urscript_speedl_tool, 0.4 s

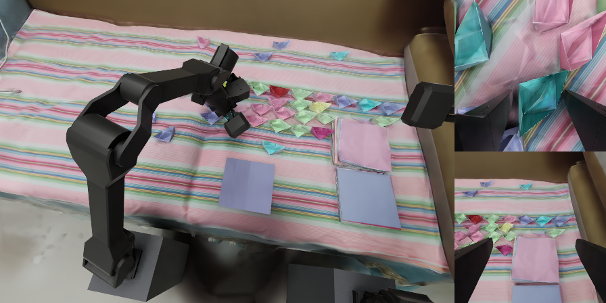R 368 312 239, 11 64 76, 99 2 -16, 86. L 17 585 395, 35 92 19, 48 0 -88, 54. Camera 600, 0 91 42, 100 0 0

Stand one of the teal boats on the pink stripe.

speedl(in_tool([0.000, 0.000, 0.000, 0.00, 0.00, 0.00]), a=5) # right
rq_move(0) # right
speedl(in_tool([0.003, 0.001, -0.003, -0.01, 0.00, 0.01]), a=5) # left
rq_move(122) # left
